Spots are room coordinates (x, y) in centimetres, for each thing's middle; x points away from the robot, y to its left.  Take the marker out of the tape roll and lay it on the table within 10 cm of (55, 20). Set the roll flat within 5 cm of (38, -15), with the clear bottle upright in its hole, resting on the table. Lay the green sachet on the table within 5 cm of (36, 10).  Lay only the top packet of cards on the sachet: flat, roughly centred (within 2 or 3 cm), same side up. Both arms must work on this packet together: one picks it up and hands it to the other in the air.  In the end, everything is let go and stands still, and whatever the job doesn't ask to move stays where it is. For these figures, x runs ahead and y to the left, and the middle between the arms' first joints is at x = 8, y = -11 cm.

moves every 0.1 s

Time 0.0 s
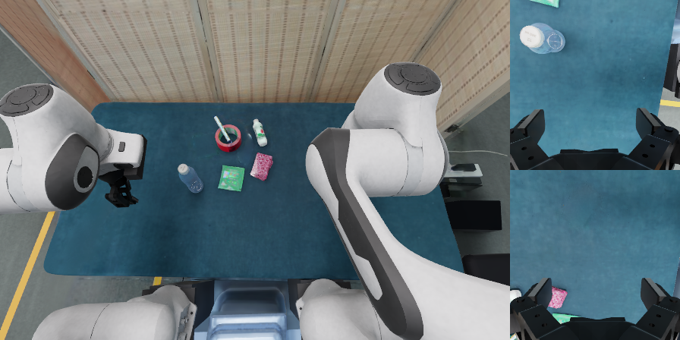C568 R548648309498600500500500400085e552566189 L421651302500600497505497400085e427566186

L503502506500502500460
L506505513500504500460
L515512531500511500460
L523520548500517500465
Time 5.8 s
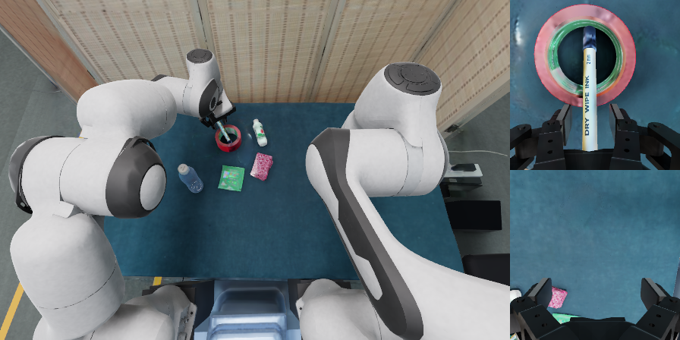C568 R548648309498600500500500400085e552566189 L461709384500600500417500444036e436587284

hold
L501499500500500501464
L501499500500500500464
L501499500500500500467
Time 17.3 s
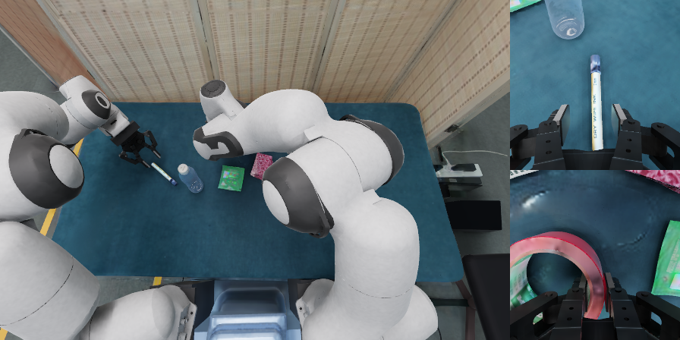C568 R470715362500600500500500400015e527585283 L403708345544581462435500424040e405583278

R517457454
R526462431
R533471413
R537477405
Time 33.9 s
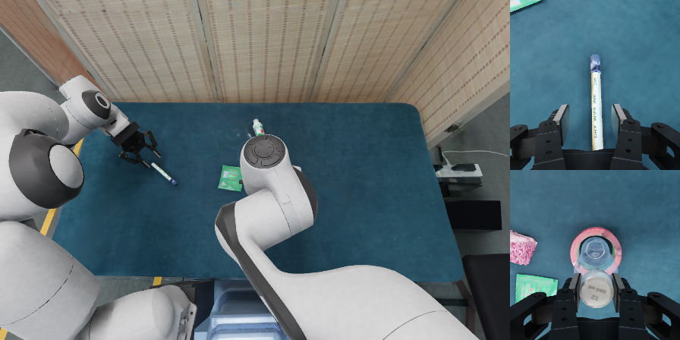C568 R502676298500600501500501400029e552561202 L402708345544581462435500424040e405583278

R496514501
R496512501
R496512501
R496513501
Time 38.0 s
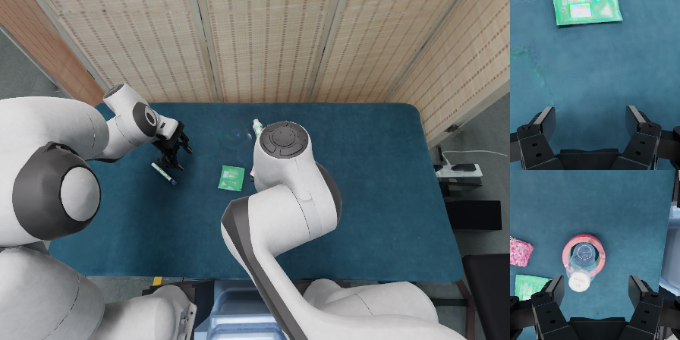C568 R508661292499600498501498400062e557568187 L436711345534592481474489404066e421573270

R516501491 L579492472505464524500
R510504496 L573493474506465523500
R506505498 L548494479505475518500
R505505499 L543494482505477517500
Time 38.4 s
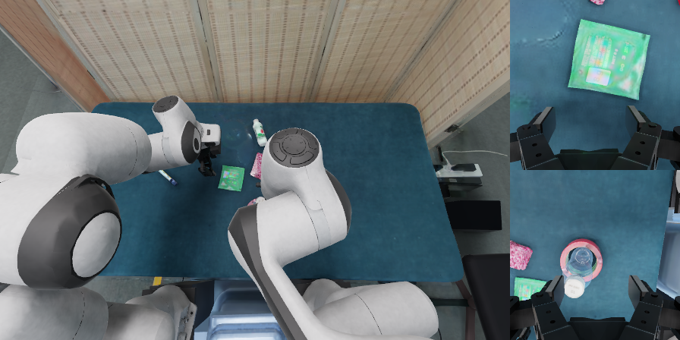C568 R511661290499600499502499400062e559570183 L458710340520598491504490401066e432568263

R503504500 L525495487505482513500
R501503500 L527496489505480513500
L534496489505479514500
R498500501 L531496490505482513500
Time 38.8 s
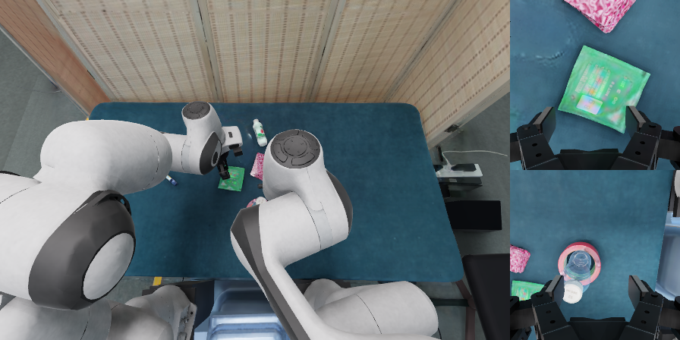C568 R512662289500600499503499400062e559570183 L471710337507600495527493404066e438568260

R498500502 L527496492505486510500
R499500502 L515495496505492506500
L502496500504495504500
L494496502503498502500
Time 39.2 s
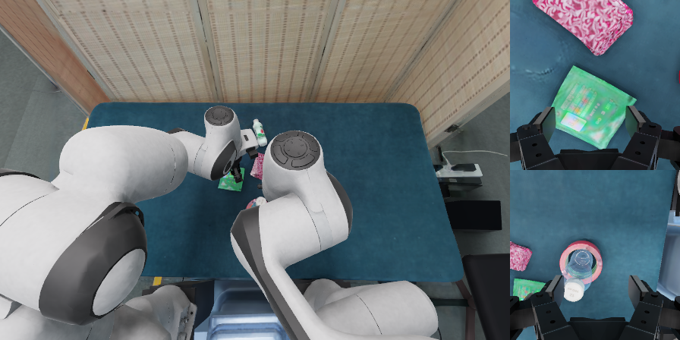C568 R512662290499600500503500400062e560571183 L477710335502600497536497407066e442568259

L493497503503499502500
L495497502503500501500
L497497501503500501500
L499497500
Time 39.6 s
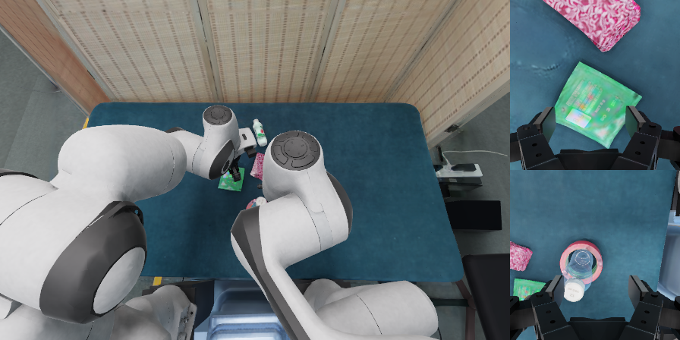C568 R512662290499600500503500400062e560571183 L476710336501600498537498407066e442568259

L499497498
L499498497
L499498496
L498499496
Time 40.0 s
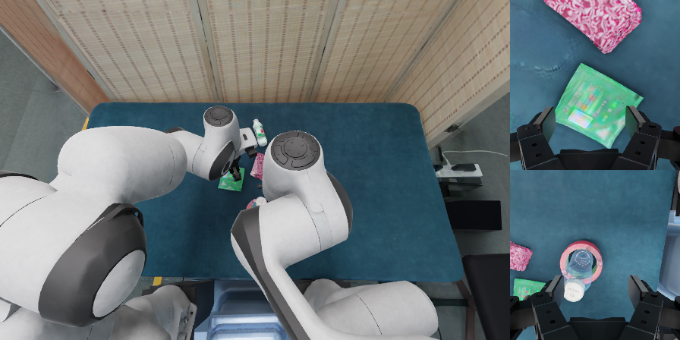C568 R512662290499600500503500400062e560571183 L476709336500600500537500407066e442568258

L498499497
L498500498
hold
hold
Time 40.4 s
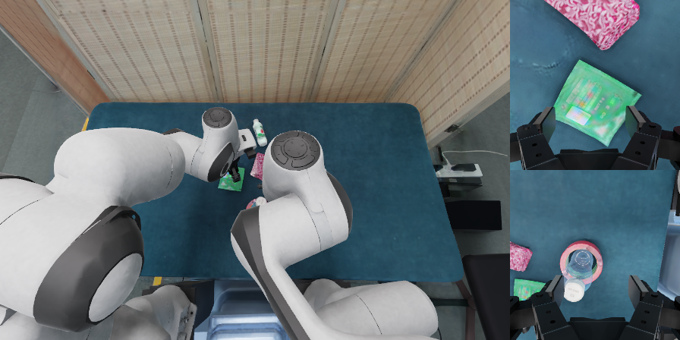C568 R512662290499600500503500400062e560571183 L476709335500600500537500407066e441567258

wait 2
L507504503
L513508506
L523516510
L529522514500499500500
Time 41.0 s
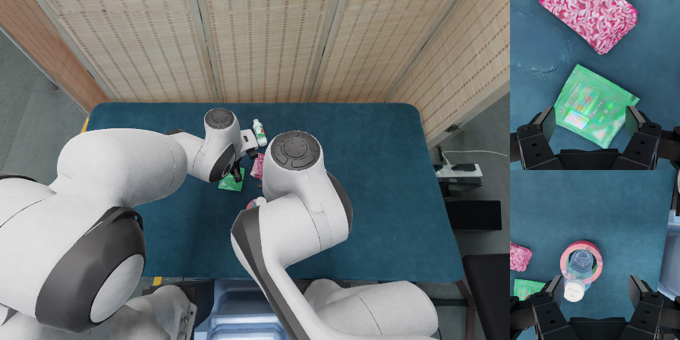C568 R512662290499600500503500400062e560571183 L478709335501600501537500407066e442568258

L532526516
L527524516
L521525515
L516524514
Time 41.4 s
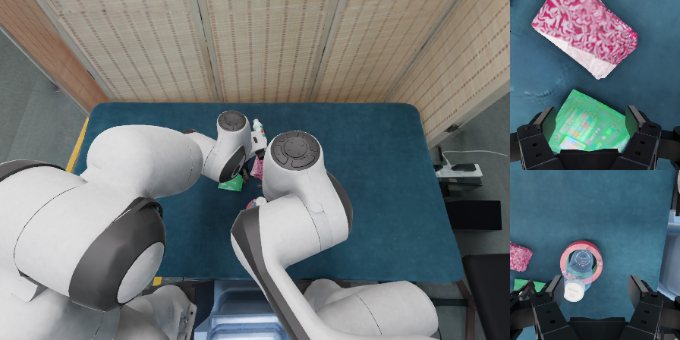C568 R512662290499600500503500400062e560571183 L484714337501600501537501407066e446571263

L512523512
L511521511
L510517510
L509516509
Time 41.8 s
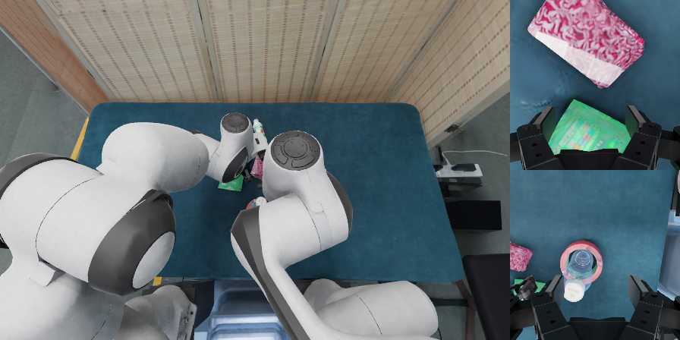C568 R512662290499600500503500400062e560571183 L485718338500600501537500407066e448573266

L508516508
L508516507
L507517507
L507516507
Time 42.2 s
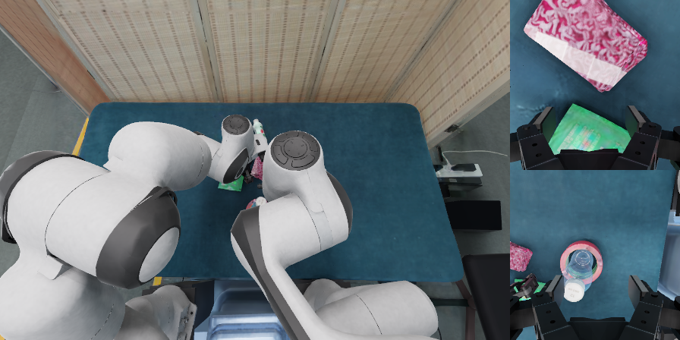C568 R512662290499600500503500400062e560571183 L486721338500600501537501407066e449575267

L507513507
L507511507
L507509507
L507508507
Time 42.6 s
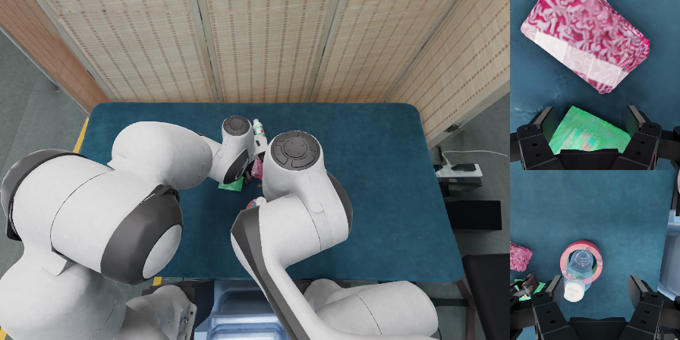C568 R512662290499600500503500400062e560571183 L486722338500600501537500407066e449576268

L507507507
L507507507
L506507506
L504506504
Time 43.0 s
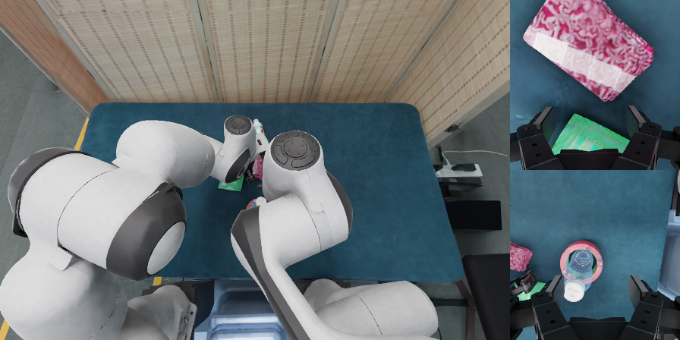C568 R512662290499600500503500400062e560571183 L487723339501600501537500407066e450577269

L502504502
hold
hold
L498497499
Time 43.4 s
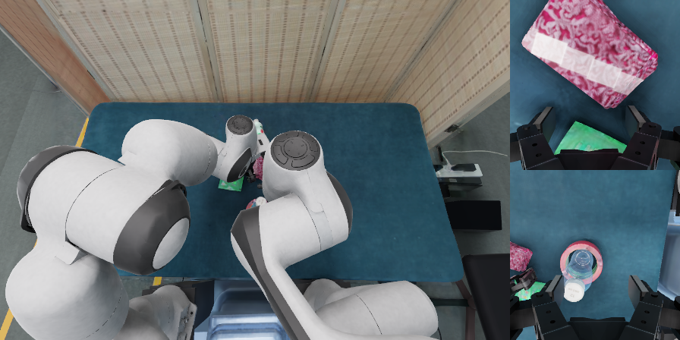C568 R512662290499600500503500400062e560571183 L488724340501600500538500407066e451578270

L498497499
L498497499
L498497499
L498497498
L499497498
L499497498
L499497498
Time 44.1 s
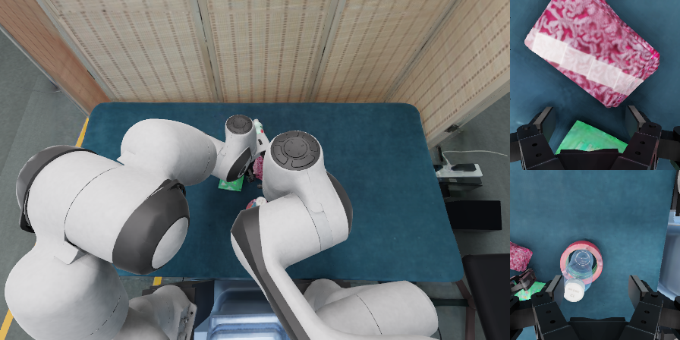C568 R512662290499600500503500400062e560571183 L488724340501600500538500407066e450578270

L499498498
L499498497
L499499497
L495499496
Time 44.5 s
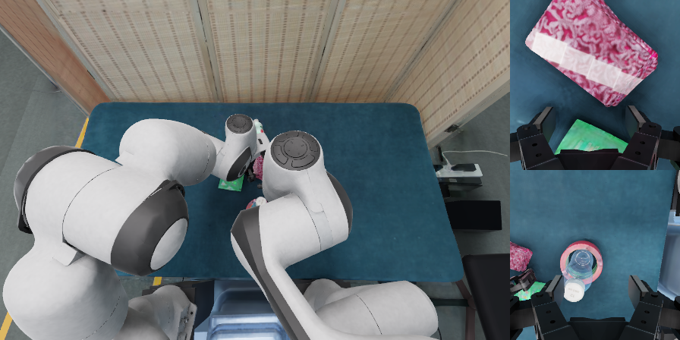C568 R512662290499600500503500400062e560571183 L488723340501600500538500407066e450577270

L492499495
L488499493499499500500
L486499492
L484498489500499500500
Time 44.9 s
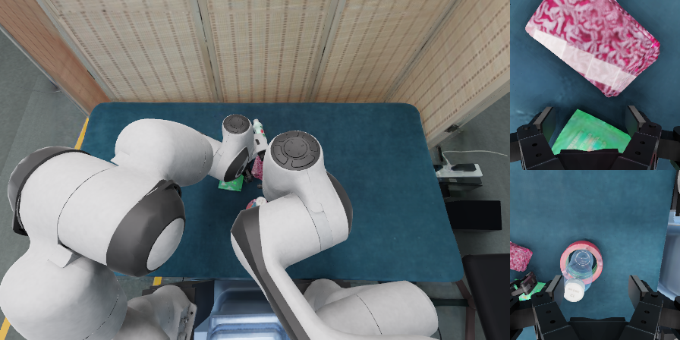C568 R512662290499600500503500400062e560571183 L485723339500600499539499408066e449577270

L483498486500498500500
L482498483
L481499481501497500500
L479499479502497499500
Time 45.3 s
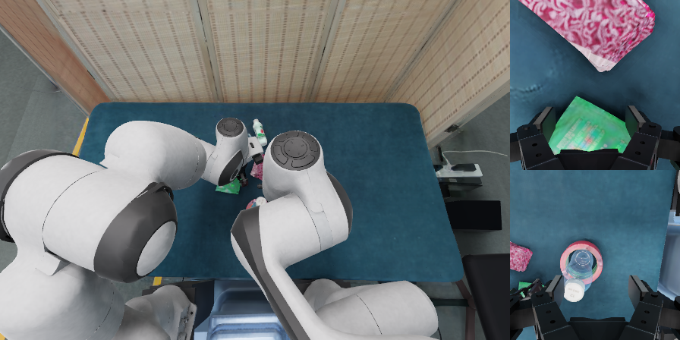C568 R512662290499600500503500400062e560571183 L480723334499600497541498409066e447574268

L477499479503497499500
L475499477503497499500
L474499476503497499500
L474499475502498499500
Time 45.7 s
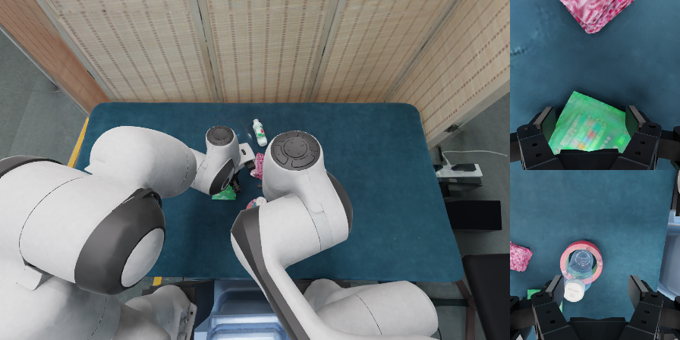C568 R512662290499600500503500400062e560571183 L473723328499600498543498410066e444572264

L474499475502498499500
L474499475503499499500
L475499475503499499500
L475499475503500499500
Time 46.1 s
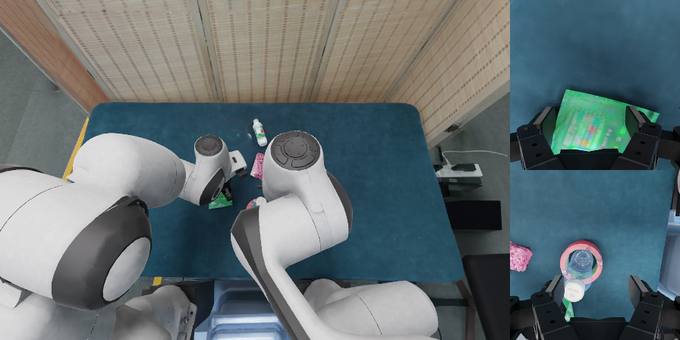C568 R512662290499600500503500400062e560571183 L467723321499600498546498411066e442569261

L474499475
L473500475503501498500
L473500475503501498500
L473500475502501499500
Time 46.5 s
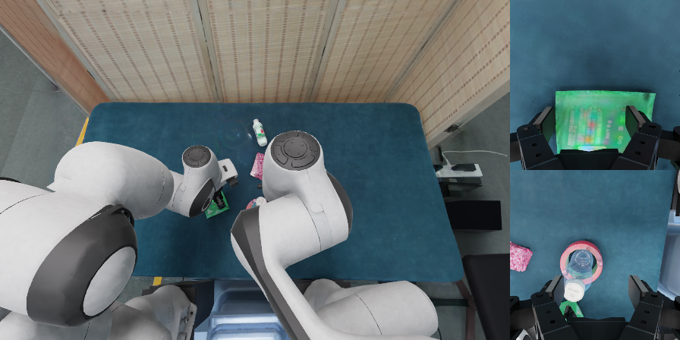C568 R512662290499600500503500400062e560571183 L460723314499600498546499411066e439566257

L474500474
L475500474
L475500475502502499500
L480500481503502499500
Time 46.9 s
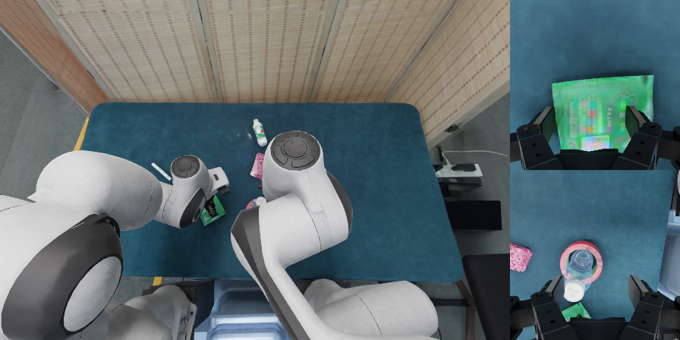C568 R512662290499600500503500400062e560571183 L453723307499600498546498411066e436565254

L481500483503501499500
L483500486503501499500
L484500487
L485500489
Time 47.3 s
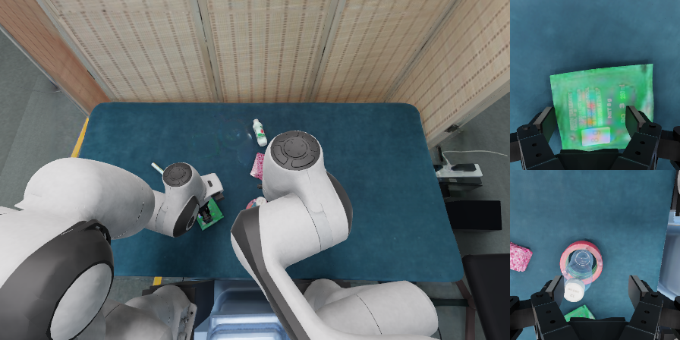C568 R512662290499600500503500400062e560570183 L450723303499600498546499411066e435563252

L486500491
L488500493
L488501494
L488501494
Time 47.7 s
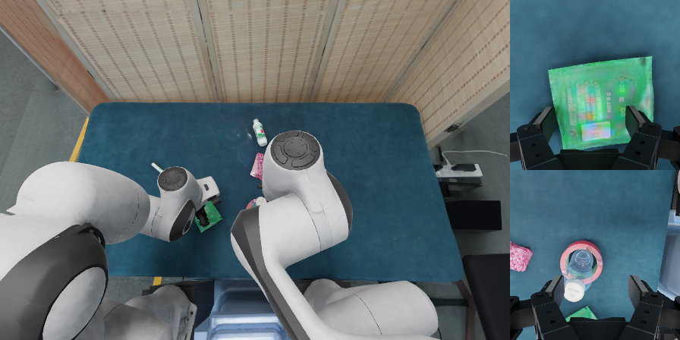C568 R512662290499600500503500400062e560570183 L447723300499600498546499411066e434563250

L488501494
L489501495
L491501496
L493501498
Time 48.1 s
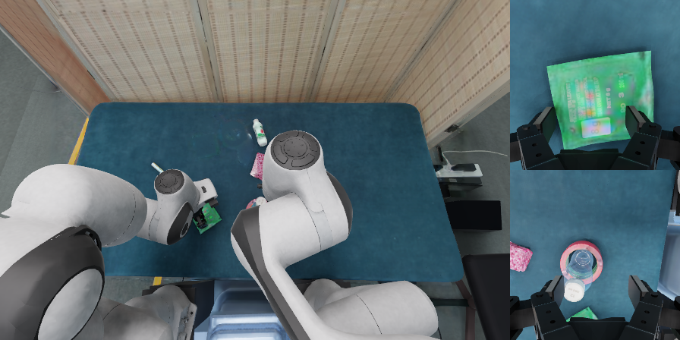C568 R512662290499600500502500400062e560570183 L446723299499600498546499411066e433562250

L494501500
L495501500
L495501501
L495501501
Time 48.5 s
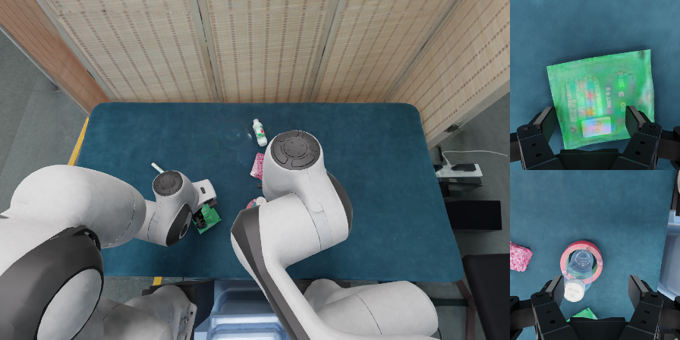C568 R512662290499600500502500400062e560570183 L445723299500600499545500411066e433562249

L496501500
L498502500
hold
L501502500
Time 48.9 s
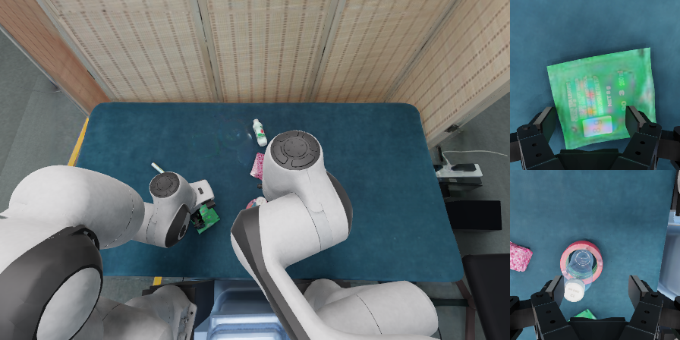C568 R512662290499600500503500400062e560570183 L444723299500600501545500411066e433562249

L502502500
L502501500
L502501500
L502501500
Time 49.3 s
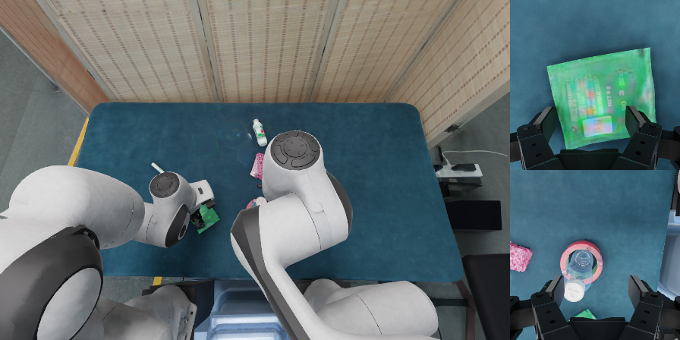C568 R512662290499600500503500400062e560570183 L444723299500600501545500411066e433562249

L502501500
L502501500
L502501500
L501501500
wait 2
L502493500
L504484500499501500500
L518484500499508500500
L531484501500516500500
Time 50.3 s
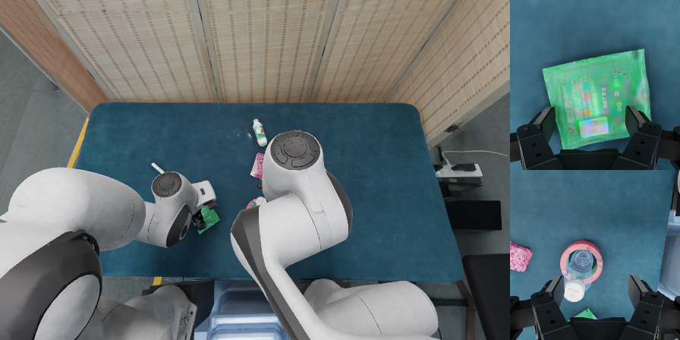C568 R512662290499600500503500400062e560570183 L445722298500600499544500410066e433562248

L540485503500521500500
L540488503500522500500
L535490504500520500500
L521491505500514500500
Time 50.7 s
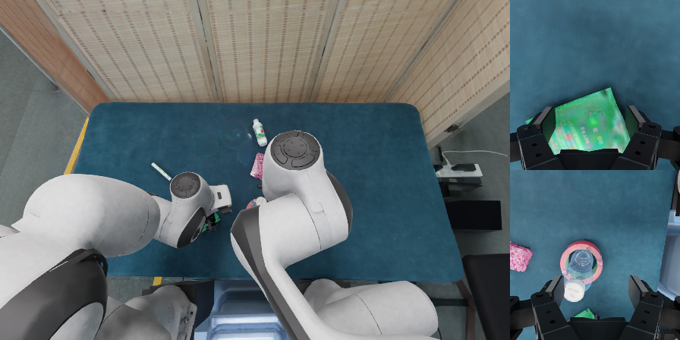C568 R512662290499600500503500400062e560570183 L458720297501600500524500403066e436562246

L515495505500512500500
L512498505500511500500
L512500505500510501500
L511500506500508501500
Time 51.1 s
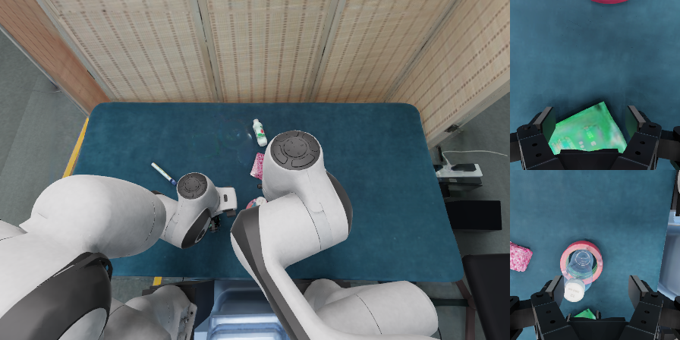C568 R512662290499600500503500400062e560570183 L462721296501600500515499401066e437562247

L508502506500506501500
L505504507500504500500
L502506507
L502507508
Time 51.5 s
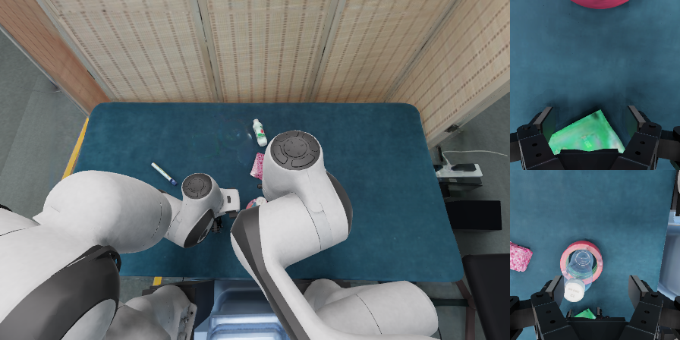C568 R512662290499600500503500400062e560570183 L463723296500600498512498401066e439563249

L502507508
L502504509
L502501509
L502498509
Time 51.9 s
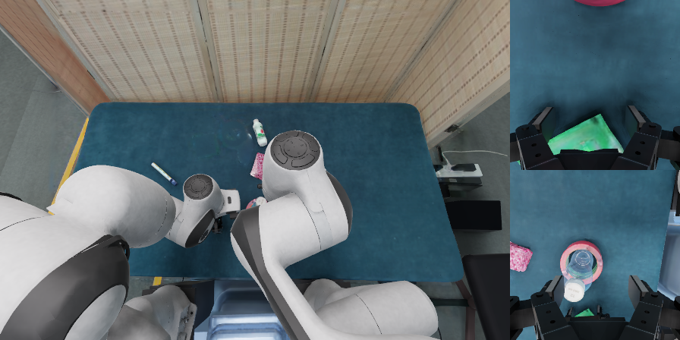C568 R512662290499600500503500400062e560570183 L463725296500600498512498401066e440564252

L502497509
L502497509
L501497509
L500498506
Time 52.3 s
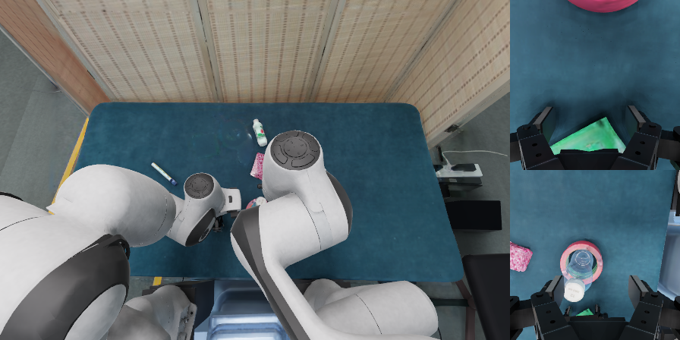C568 R512662290499600500503500400062e560570183 L464724297500600499510499401066e440564252

L498499503
L498500501
hold
hold
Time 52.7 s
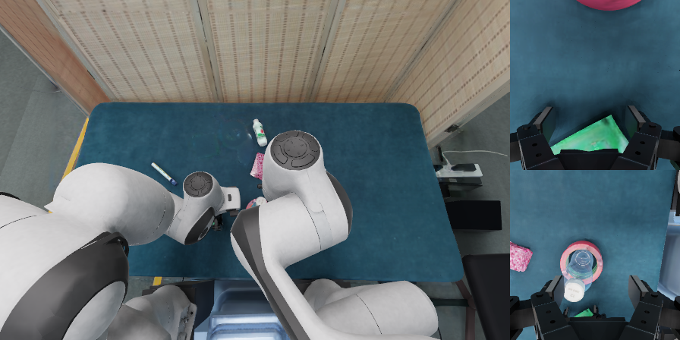C568 R512662290499600500503500400062e560570183 L464724298500600499510499401066e439564252

hold
hold
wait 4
L495500499
L491500498
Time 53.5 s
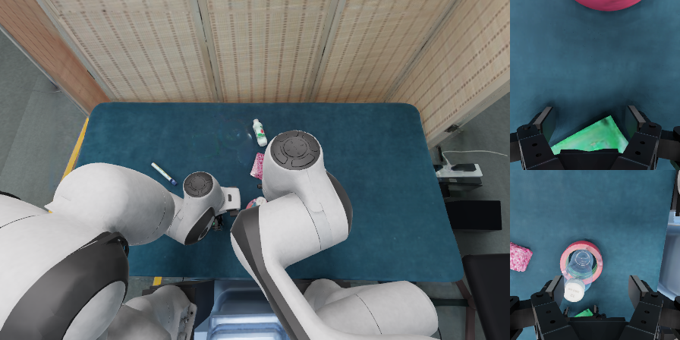C568 R512662290499600500503500400062e560570183 L464724298500600499510499401066e439564252

L487500497
L483500495
L480499493
L477499491
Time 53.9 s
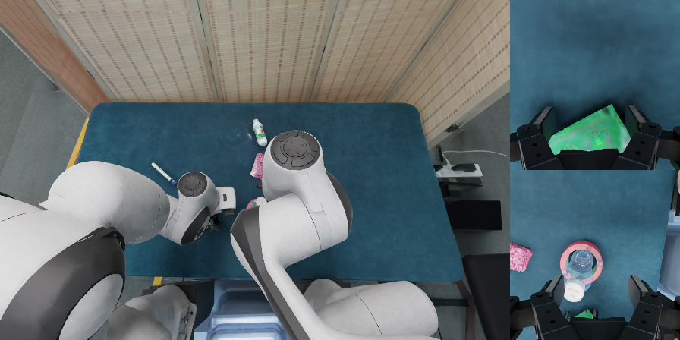C568 R512662290499600500503500400062e560570183 L460725298500600499511499401066e438564253

L476498491
L475497490
L479496490
L479497489
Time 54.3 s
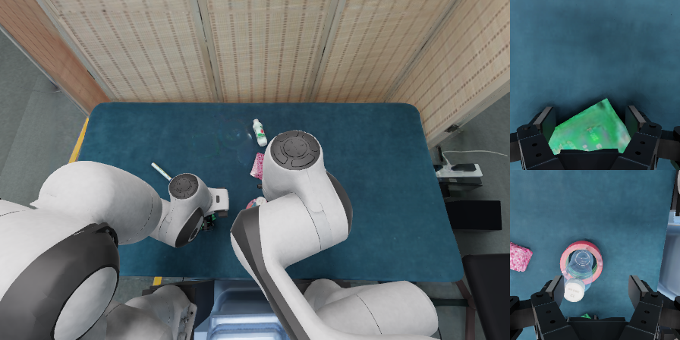C568 R512662290499600500503500400062e560570183 L455725298501600500510500401066e436564253

L480497489
L481497489
L483497490
L483497490
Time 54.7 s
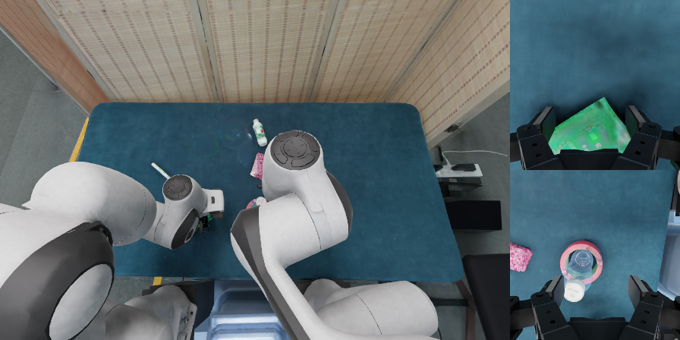C568 R512662290499600500503500400062e560570183 L451725297501600500510500401066e435564252

L484497490
L483497490
L483497490
L486497490
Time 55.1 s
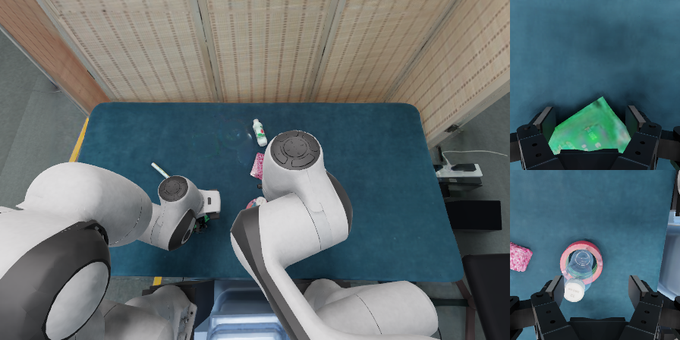C568 R512662290499600500503500400062e560570183 L449725296501600500510500401066e434563252

L489497491
L491497492
L492497492
L493496492
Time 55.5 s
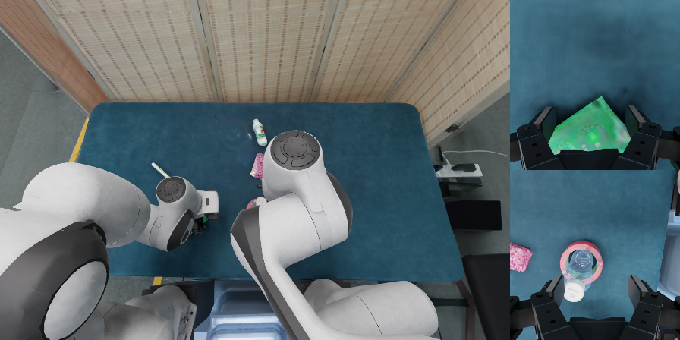C568 R512662290499600500503500400062e560570183 L448725296501600500510500401066e433563252

L493496493
L495497496
L498497499
L501497502
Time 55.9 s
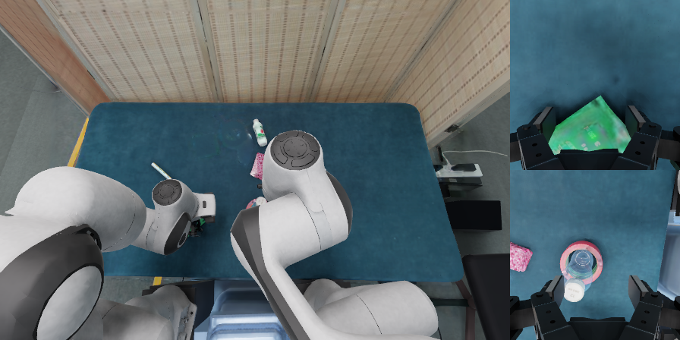C568 R512662290499600500503500400062e560570183 L446724294500600499510499401066e433563250

L503498503
L503499502
L503500501
L503501500
L502501500
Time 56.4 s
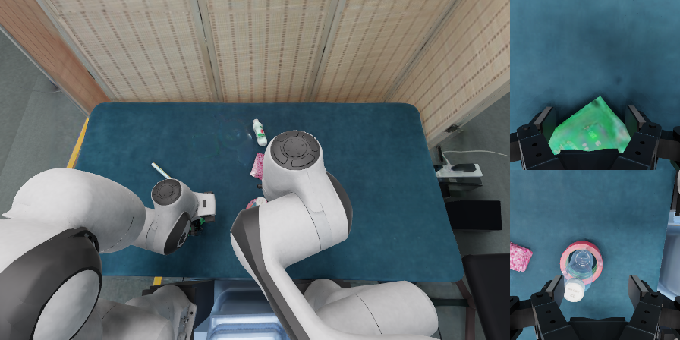C568 R512662290499600500503500400062e560570183 L446724294501600500510500401066e433562249

L502501500
hold
hold
hold
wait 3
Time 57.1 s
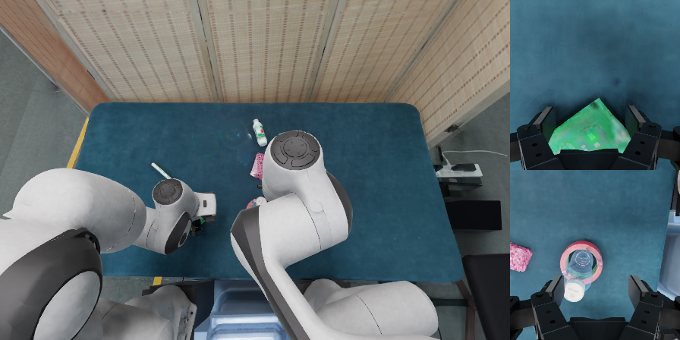C568 R512662290499600500503500400062e560570183 L446724294501600500510499400066e433562249

hold
hold
hold
hold
R501502505500497500480 L501496500
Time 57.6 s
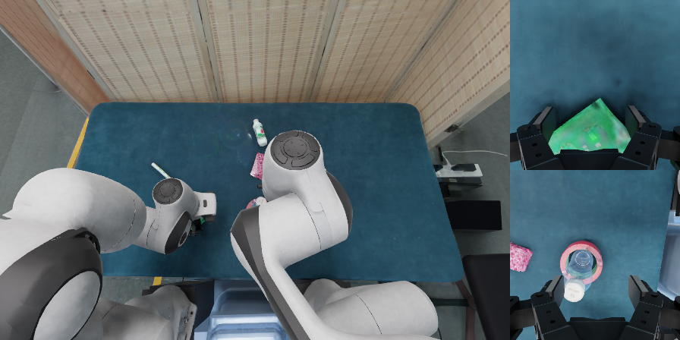C568 R512662290499600500503500400061e559570184 L446724294500600499510499400066e433562249

R502504511500495500480 L503492501
R505511526500487500482 L502481501
R507517541500480500492 L502470500
R506528556500471500500 L500468500
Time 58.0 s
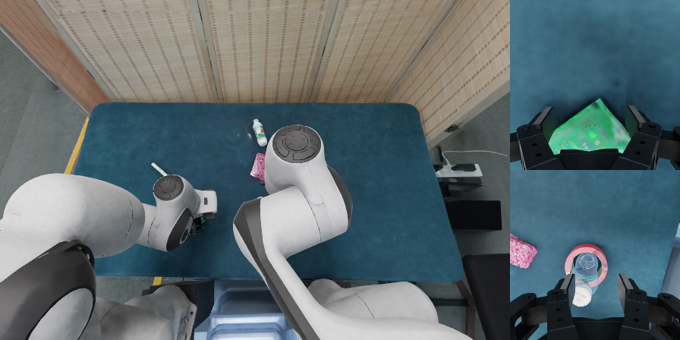C568 R514664296500600501517501401042e558567189 L447721295500600498511498401066e432561245

R504537566499465500500 L497469499
R498547569498462500500 L496478498
R492553569497460500500 L496486495
R484560566497459500500 L496493493
